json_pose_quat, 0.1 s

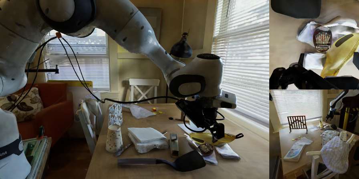R 744 -177 116, 31 13 -94, 16 97 19, 87. Camera 250 -526 424, 39 89 -21, 92 -40 1
{"arm": {"position": [0.744, -0.177, 0.116], "rotation": [0.151, 0.096, 0.981, 0.081], "gripper": 0.087}}

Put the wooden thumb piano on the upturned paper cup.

{"arm": {"position": [0.750, -0.175, 0.101], "rotation": [0.150, 0.092, 0.981, 0.082], "gripper": 0.068}}
